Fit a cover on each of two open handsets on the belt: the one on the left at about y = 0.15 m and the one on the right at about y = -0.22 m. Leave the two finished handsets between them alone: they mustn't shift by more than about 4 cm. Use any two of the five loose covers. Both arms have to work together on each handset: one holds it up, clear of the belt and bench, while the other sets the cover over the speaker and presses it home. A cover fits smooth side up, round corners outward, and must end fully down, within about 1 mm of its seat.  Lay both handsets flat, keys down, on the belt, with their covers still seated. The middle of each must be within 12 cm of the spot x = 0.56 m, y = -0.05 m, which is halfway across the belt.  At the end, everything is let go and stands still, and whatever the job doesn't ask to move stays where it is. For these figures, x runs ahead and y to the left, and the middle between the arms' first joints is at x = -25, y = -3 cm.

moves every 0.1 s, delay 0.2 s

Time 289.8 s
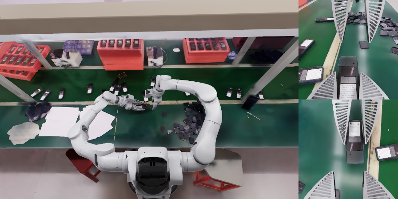C560 R498792403482598497490501600061e575690354 L473804406576564509512500401048e379721322

R533488498 L499503529500489500490
R534488499 L500503531499488500490
R534487498 L500503534499487500490
R532487499 L500502532500487500490
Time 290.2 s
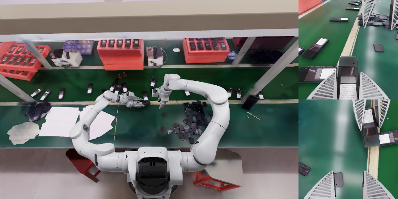C560 R511788401482598497490501599061e586688349 L473804418574564521527500404048e380722324

R528488500 L500502533500487500490
R525489500 L501503535500486500490
R521491500 L501504531499488500490
R514493500 L501503531499488500490
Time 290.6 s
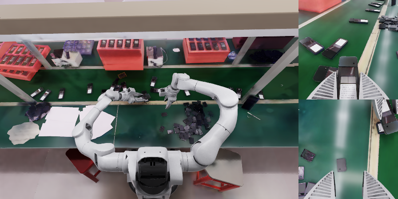C560 R523785400482598497490501600061e594686343 L473804432569563535545500411048e383724326

R509494500 L500502535500486500490
R507495500 L501502531500488500490
R504497501 L501503531500488500490
R501498501 L501502535500487500490
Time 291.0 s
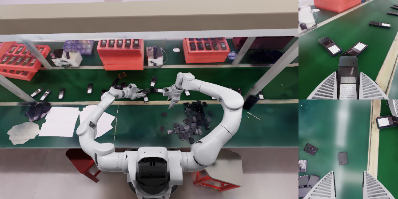C560 R528783400482598498490501600061e597685341 L473804443563563545558500419048e387727330

L502502531499488499490
L502502531499488499490e521512511
L501502535500487500490e524512513
L503507528500488501490
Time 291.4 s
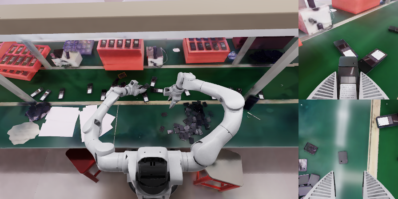C560 R528783400481598498490500600061e598685340 L473803459554562557573499432048e395730335

L503508529499488500490
L501506532500488500490
L501506529500489500490
L501503518500493501490
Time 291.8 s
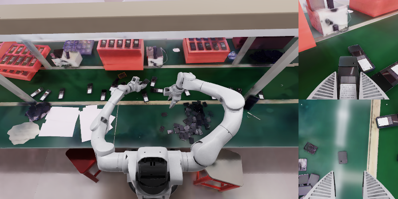C560 R528783400482598498490500599061e598684340 L473806471543562565584499445048e403733340

Re499493500 L501507512500495501490
Re498493500 L498512510501494501490
R498497503 L498513509501494501490
R498499501 L499513506500496501490
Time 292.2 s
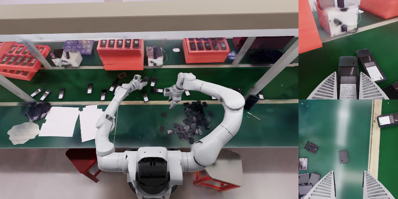C560 R529783400482598498489500599061e598684340 L474809477537562569589499453048e410734343

L499511505500497501490
L498508503
L499507501
L497508500
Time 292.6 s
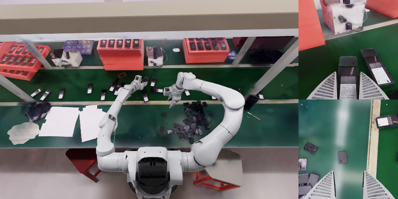C560 R528782400481598498489500599061e598683340 L474812479534562571590499457048e414735344

L498509500
L498508499
L499507499
L498506499
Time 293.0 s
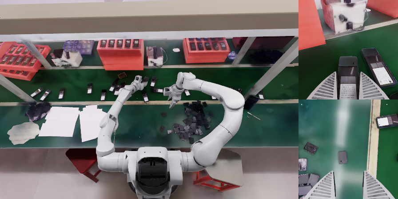C560 R528783400482598498490500599061e598683340 L474814479534562571591499458048e415735344

L498506499
L498505499
L498504499
L499503499
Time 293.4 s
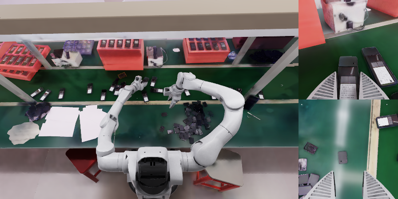C560 R528783400482598498490500599061e598683340 L474815479534562571591499458048e415735344

L498503499
L499503499
L499502499
hold
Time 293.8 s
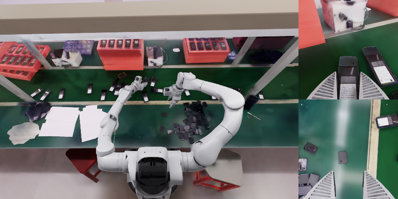C560 R528783400482598498490500599061e598683340 L474815479533562571591500458048e415735344

hold
hold
L500500500500500500514
L500500500500500500514
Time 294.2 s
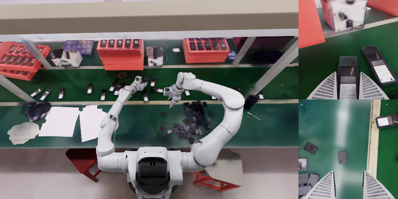C560 R528783400482598498490500599061e598683340 L474816479533562571591500458048e415735344

L500500500500500500512
hold
hold
hold
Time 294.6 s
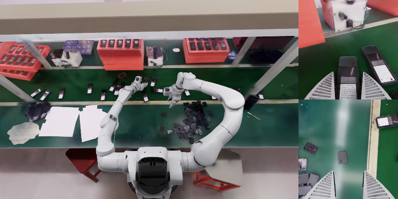C560 R528783400482598498490500599061e598683340 L474816479533562571591500458059e415736344

hold
L498495495
L496489491
L490476482
L488466474
L488466473
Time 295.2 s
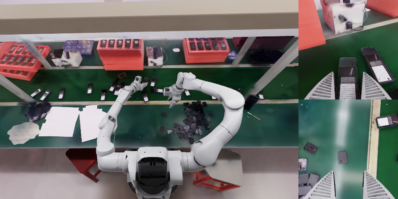C560 R528783400482598498490500599061e598683340 L472810476533562571591500458059e410737341

L491470475
L494479482
L497487488
L499496494
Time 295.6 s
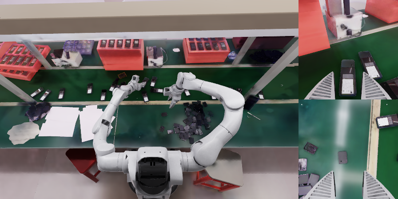C560 R528783400482598498490500599061e598683340 L469797468533562571591501458059e402739335

L500499498
hold
hold
hold
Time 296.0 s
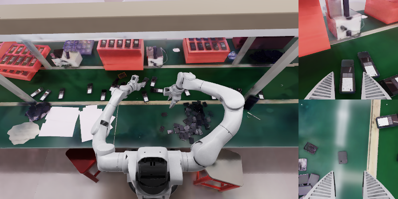C560 R528783400482598498490500599061e598683340 L469795466533562571590501457059e400739334

hold
hold
hold
hold
hold
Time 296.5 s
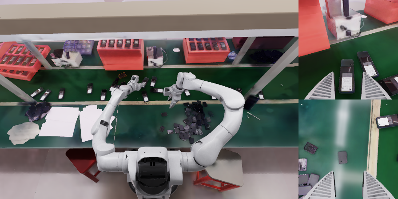C560 R528783400482598498490500599061e598683340 L469796466533562571590500457059e400739334

hold
hold
hold
hold
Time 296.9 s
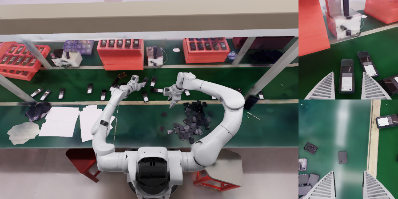C560 R528783400482598498490500599061e598683340 L469796466533562571590500457059e400739334

done
